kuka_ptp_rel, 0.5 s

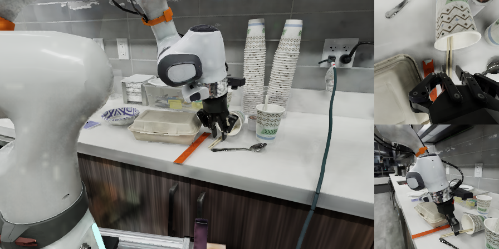R joints 13 12 -40 -147 55 173 129, 414 -287 22, 28 -16 -95, -47 -88 1, 33. Camera -250 -262 332, 92 12 -38, 12 -99 0

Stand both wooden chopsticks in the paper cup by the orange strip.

PTP_REL {A1 -3.91, A2 2.03, A3 4.70, A4 1.32, A5 7.09, A6 0.40, A7 -6.04}
